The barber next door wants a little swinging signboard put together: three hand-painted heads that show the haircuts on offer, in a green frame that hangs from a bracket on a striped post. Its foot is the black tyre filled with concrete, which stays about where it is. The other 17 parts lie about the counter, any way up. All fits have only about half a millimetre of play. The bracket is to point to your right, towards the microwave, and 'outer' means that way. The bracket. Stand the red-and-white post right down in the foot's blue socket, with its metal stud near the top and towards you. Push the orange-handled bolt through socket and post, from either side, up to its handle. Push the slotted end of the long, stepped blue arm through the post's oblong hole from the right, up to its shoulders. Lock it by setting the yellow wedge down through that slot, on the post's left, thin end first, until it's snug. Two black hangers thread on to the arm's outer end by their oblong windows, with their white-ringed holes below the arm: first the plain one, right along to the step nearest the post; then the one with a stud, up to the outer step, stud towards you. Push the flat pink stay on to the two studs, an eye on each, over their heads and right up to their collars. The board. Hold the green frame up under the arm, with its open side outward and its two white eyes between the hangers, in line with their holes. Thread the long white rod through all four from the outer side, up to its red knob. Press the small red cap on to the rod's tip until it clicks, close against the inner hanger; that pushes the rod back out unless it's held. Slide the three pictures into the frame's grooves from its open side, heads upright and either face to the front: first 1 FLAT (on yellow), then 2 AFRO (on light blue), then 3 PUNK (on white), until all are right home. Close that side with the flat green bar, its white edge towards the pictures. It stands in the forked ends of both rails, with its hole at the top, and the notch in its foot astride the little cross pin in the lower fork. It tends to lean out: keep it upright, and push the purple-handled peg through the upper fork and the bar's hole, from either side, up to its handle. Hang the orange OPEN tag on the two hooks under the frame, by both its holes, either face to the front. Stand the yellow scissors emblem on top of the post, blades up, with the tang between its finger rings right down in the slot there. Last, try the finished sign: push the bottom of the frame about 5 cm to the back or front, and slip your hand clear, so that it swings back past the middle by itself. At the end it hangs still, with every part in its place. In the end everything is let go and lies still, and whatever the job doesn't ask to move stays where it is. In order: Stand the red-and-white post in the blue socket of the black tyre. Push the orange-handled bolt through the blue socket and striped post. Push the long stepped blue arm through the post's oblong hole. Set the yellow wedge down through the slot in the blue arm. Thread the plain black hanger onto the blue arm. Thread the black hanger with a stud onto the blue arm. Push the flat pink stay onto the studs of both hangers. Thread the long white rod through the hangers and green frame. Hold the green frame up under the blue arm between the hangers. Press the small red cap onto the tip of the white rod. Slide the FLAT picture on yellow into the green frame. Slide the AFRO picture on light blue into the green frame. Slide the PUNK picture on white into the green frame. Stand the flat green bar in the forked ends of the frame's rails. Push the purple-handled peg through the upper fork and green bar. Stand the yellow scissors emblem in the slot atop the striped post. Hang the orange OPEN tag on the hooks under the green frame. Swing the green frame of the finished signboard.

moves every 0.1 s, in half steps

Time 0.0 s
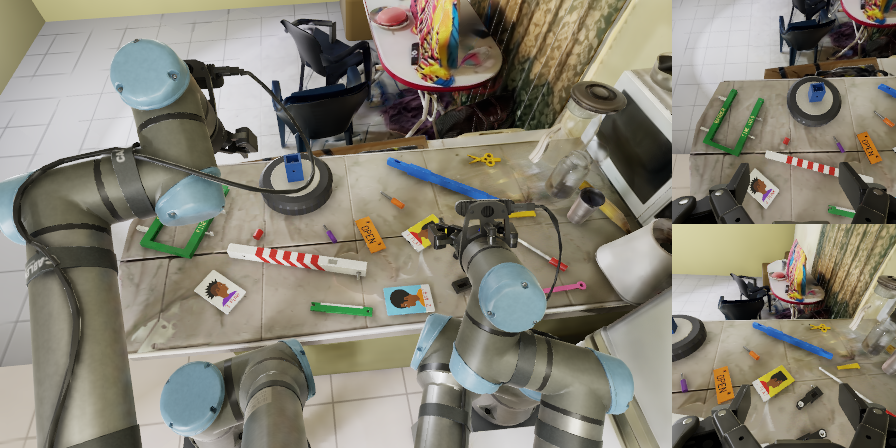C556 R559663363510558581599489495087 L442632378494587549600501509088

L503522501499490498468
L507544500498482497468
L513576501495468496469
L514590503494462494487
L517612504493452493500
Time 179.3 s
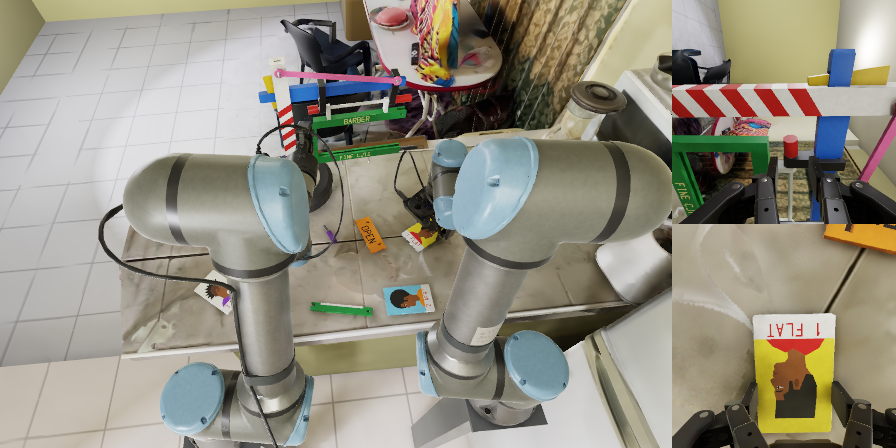C556 R560738404500600500443500582073 L478661433508501600500400501034

R502500499500502500460
hold
hold
hold
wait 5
R500478500
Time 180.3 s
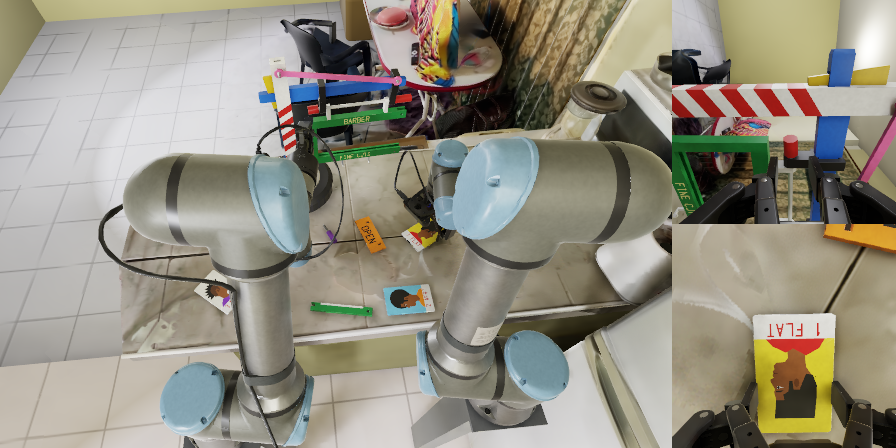C556 R560738404500600500444500583073 L478661433508501600500400501034

R500454500
R499430510506496498490
R499424520512494497490
R498436537525486491490
R498448549532480487490
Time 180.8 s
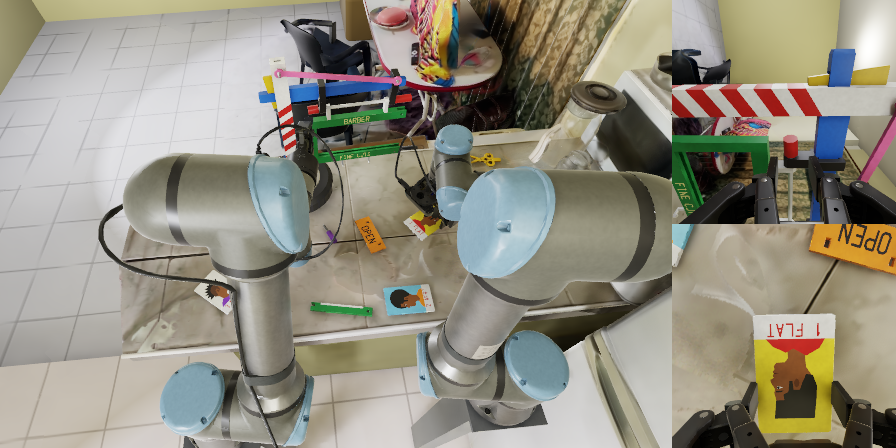C556 R560724407504599509439495579073 L478661433508501600500400501034

R498454566546472479490
R497450576552468478490
R496448581560466475490
R496448581559466476490
R495450577559466476490
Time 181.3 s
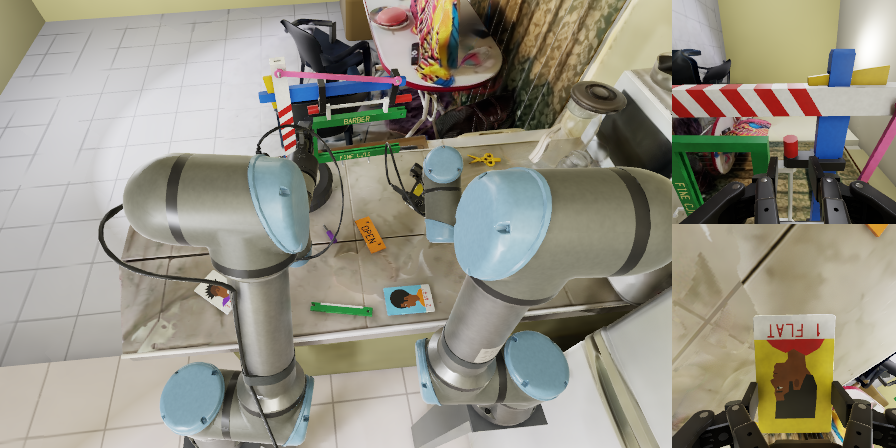C556 R560713425513584553419478555073 L478661433508501600500400501034

R495452577556466476490
R496454574554468477490
R494454575554468477490
R495452577554468477490
R494450578557466475490
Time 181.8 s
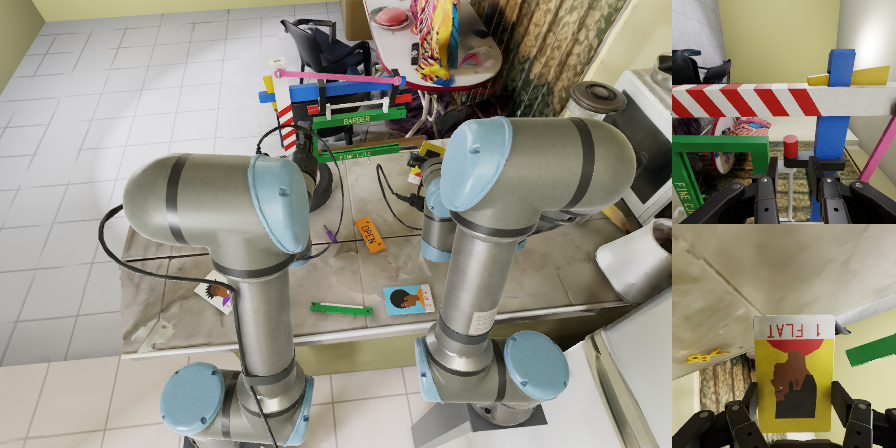C556 R559701442507550586405478521073 L478661433508501600500400501034

R496446581560466475490
R495446580560464475490
R496452574554468477490
R495456565548472478490
R493468548538478485490
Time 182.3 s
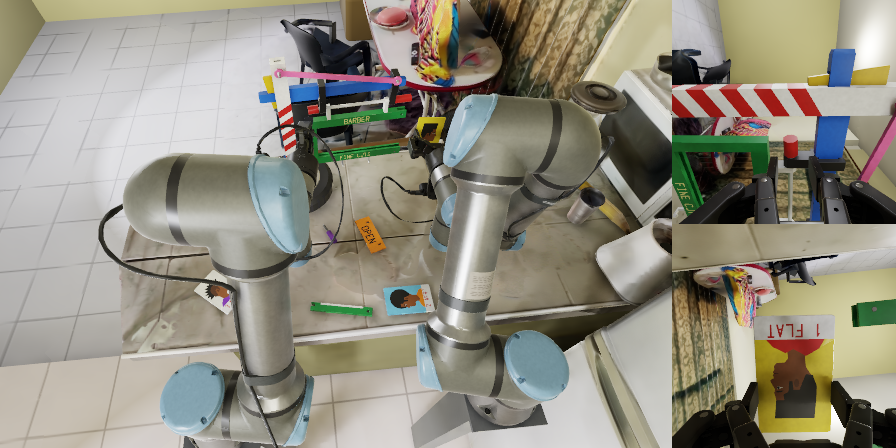C556 R558690459489510599401493490073 L478661433508501600500400501034

R491474537530482488490
R476486518517490494490
R464492507509496496490
R468498499
R486500500
